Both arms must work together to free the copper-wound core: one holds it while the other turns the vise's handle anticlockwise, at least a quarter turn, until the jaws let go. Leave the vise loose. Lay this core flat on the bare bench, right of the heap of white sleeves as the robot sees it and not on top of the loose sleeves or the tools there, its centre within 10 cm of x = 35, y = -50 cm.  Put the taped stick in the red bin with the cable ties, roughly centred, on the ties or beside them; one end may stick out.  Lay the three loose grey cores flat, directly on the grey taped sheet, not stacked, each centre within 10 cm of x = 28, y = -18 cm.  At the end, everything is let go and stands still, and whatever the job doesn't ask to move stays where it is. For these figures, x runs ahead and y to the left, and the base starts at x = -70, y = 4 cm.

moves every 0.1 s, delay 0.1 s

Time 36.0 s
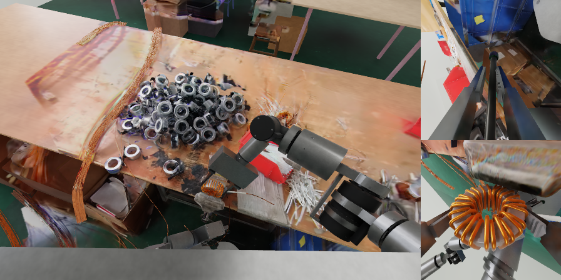C552 R507666321443576469582550472073e588600295 L524701299575557534444582486013e417634242 E500552

L506487498489493488500
L506487498488493488500
L505486499488493487500
L504485499488494487500
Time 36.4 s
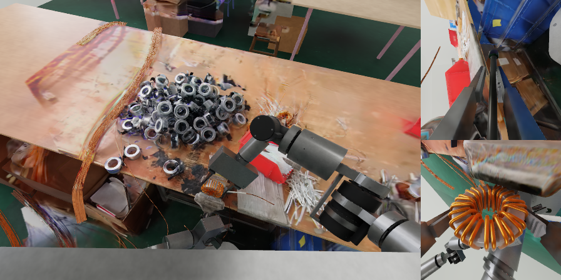C552 R507666321443576469582550472073e588600295 L526695299581548533463586465013e416634241 E500552

L503485499488494488500
L502485499488495488500
L501484500488495487500
L500483501489495487500
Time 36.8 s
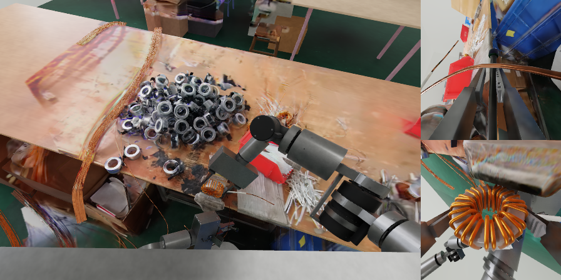C552 R507666321443576469582550472073e588600295 L527688298587538532484582446013e412635242 E500552

L498482500488496487500
L497482501488496487500
L495483502489496487500
L494483502488497487500
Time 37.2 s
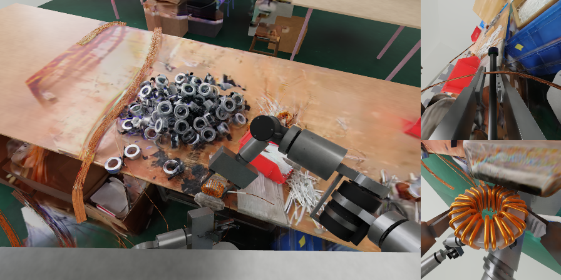C552 R507666321443576469582550472073e588600295 L526681299591526532504572431013e408636243 E500552

L493483502488497486500
L491483503489497486500
L490484503488498487500
L489485504488499487500
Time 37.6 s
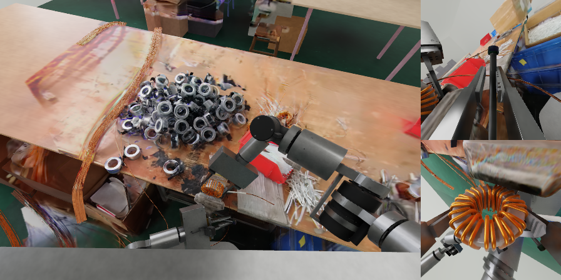C552 R507667321443576469582550472073e588600295 L523673300594513532520555419013e402636245 E500552

L488486504489499487500
L488486504490498487500e496501496
L487486504490498487500e498501494
L487487504490499487500
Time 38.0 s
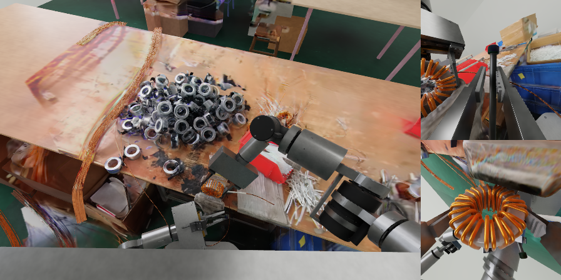C552 R507667321443576469582550472073e588600295 L518667301594499533531535412013e398636247 E500552

L488489504492500490500
L490491503494500492500
L495496502497500496500e502501495
Le504501494
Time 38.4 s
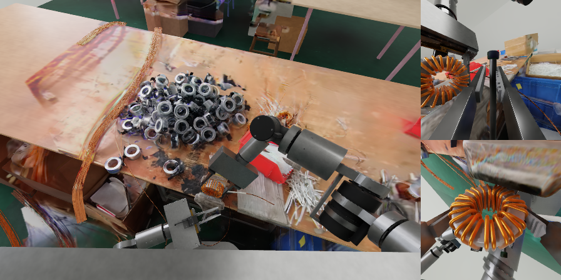C552 R507667321443576469582550472073e588600295 L513663303594492534535522409013e397636248 E500552

hold
hold
hold
R506487502502500498490
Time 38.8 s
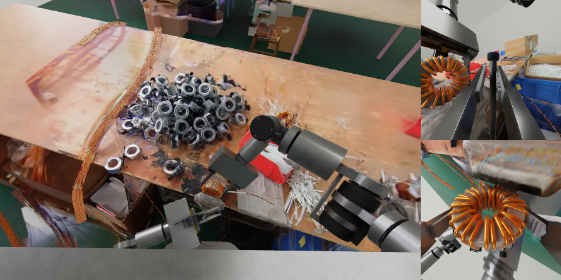C552 R507667321443576469582550472073e590600295 L513663303594492534535521409013e397636246 E500552

R511474505504501497490
R523471511509503494490
R533471515512504490490
R537472517513505490490
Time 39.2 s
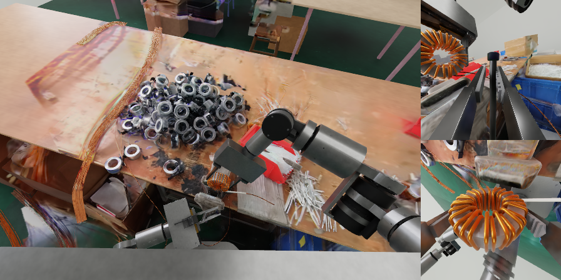C552 R516655325451585480586544475073e600598298 L513663303594492534535522409013e397636246 E500552

R537471518513505490490
R539472519513505490490
R538471518513505490490e514495502
R537471517513505490490e508497501
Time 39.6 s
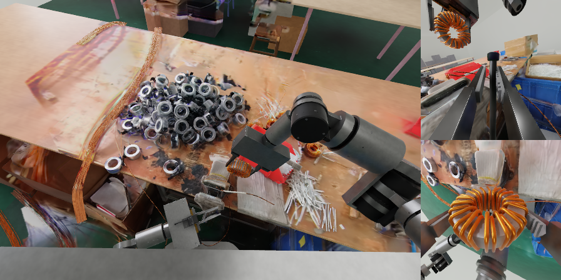C552 R533642332464593500590535475073e610593300 L513663303594492534535522409013e397636246 E500552

R536471516512505490490
R537471516512505490490
R537471517513505490490e505494503
R533474515511505491490e500498501
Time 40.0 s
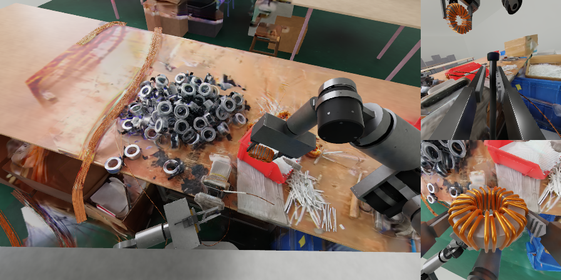C552 R549629339480596521593525474073e614589302 L513663303594492534535522409013e397636246 E500552

R528478512509505492490
R515488507505502496490
R504497502
hold
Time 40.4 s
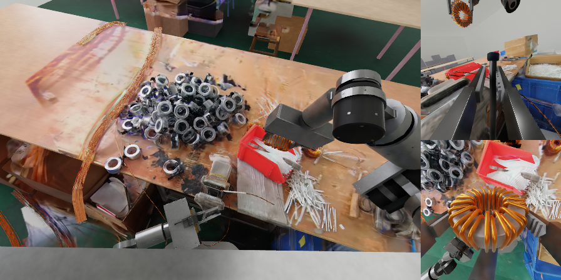C552 R555623342487595529594521473073e615588302 L513663303594492534535522409013e397636246 E500552

hold
R502503502501502499490e500501499
R509511508502506498490e503503498
R519520515503511496490e507505497
R530529521504516493490e509506495
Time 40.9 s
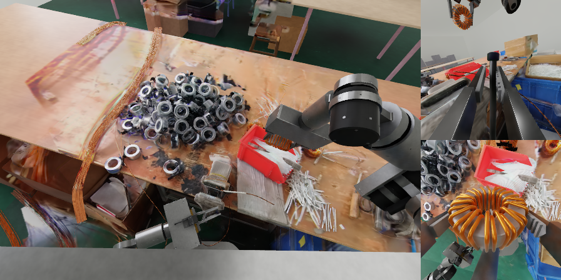C552 R559627345493594533592519465073e616589301 L513663303594492534535522409013e397636246 E500552

R540537525506520490490e511508494
R550542526509521488490e513510492
R559545524512521487490e516512489
R566546522514519485490e517512488
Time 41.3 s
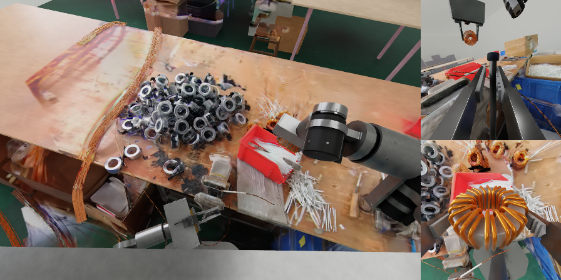C552 R581645356520588543578512439073e622593298 L513663303594492534535522409013e397636246 E500552

R569546518515515484490e517513487
R570544512516511484490e518514485
R567542505516506483490e518514483
R562540499514501484490e517514482
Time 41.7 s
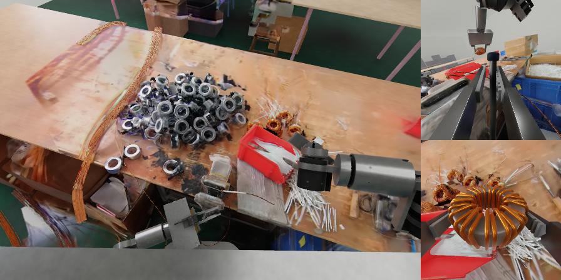C552 R610664362548567556569511428073e630598291 L513663303594492534535522409013e397636246 E500552

R556540492512496486490e519513481
R548540485509492488490e518512480
R541540479506489489490e517512480
R534540474503488491490e515510481
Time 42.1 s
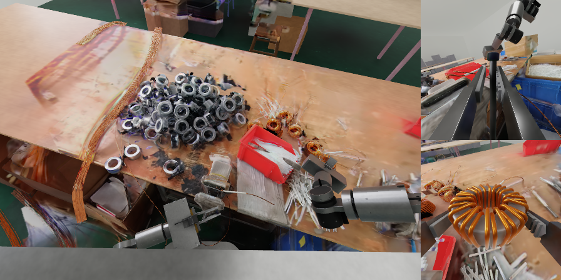C552 R632681356552548570577508437073e637603283 L513663303594492534535522409013e397636246 E500552

R527539470499487494490e514508482
R522535469497488496490e513506484
R518529472497491497490e510505487
R512522477497493498490e507504490
